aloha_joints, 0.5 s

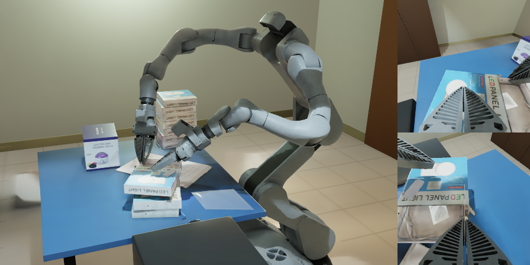R joints 45 -28 -117 -78 86 -32 17, 625 30 131, 24 49 -84, 88 -47 -2, 2. L joints 47 46 6 -124 -60 57 16, 613 202 172, 76 -26 -59, -33 -94 -1, 0. Camera 970 1691 872, -32 -88 -34, -94 34 0
[0.814, 0.802, 0.104, -2.156, -1.055, 0.995, 0.282, 0.00, 0.789, -0.489, -2.048, -1.356, 1.505, -0.565, 0.301, 0.02]

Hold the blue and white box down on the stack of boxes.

[0.869, 0.817, 0.063, -2.184, -1.059, 0.972, 0.268, 0.00, 0.795, -0.481, -2.051, -1.375, 1.495, -0.567, 0.295, 0.00]
